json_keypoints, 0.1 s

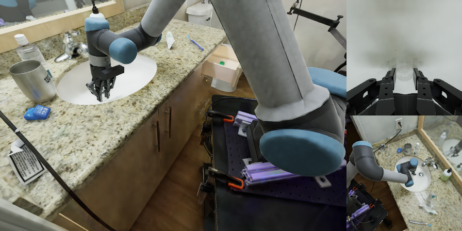R 661 -179 -108, 14 12 -98, 40 90 17, 29. Camera 297 349 372, 7 -69 -72, -99 -13 4
{"arm": {"points": [643.6, -192.8, 9.6, 650.9, -200.8, -112.4, 670.5, -156.4, -104.2]}}

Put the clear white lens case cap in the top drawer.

{"arm": {"points": [641.8, -195.2, 31.1, 652.1, -196.4, -89.7, 665.8, -165.1, -83.9]}}
